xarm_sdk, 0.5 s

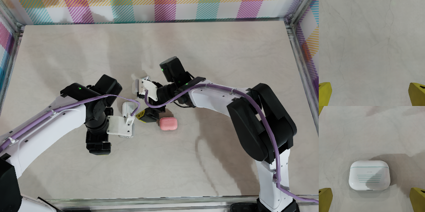R 359 63 48, 0 82 -57, 100 0 0, 79. L 245 167 74, 0 1 -100, -100 0 0, 80. Camera -6 2 812, 42 -1 -91, -3 -100 -1
right.set_servo_cartesian([359.2, 62.7, 48.2, -179.9, -55.5, 90.1])
right.set_gripper_position(726)
left.set_servo_cartesian([244.7, 166.9, 74.5, 179.8, 0.4, -89.9])
left.set_gripper_position(729)

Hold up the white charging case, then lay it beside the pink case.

right.set_servo_cartesian([357.7, 63.4, 44.0, -179.6, -55.7, 89.5])
right.set_gripper_position(730)
left.set_gripper_position(733)
